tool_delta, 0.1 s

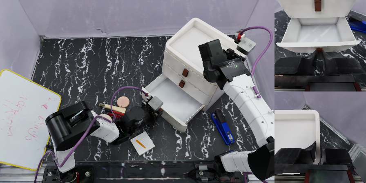R 323 689 499, 66 48 58, 67 -1 -74, 15. L 67 898 434, 72 29 64, 67 -1 -74, 19. Camera 950, -3 86 51, 100 3 0

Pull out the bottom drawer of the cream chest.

R500500500500500500485 L498499484501501501481
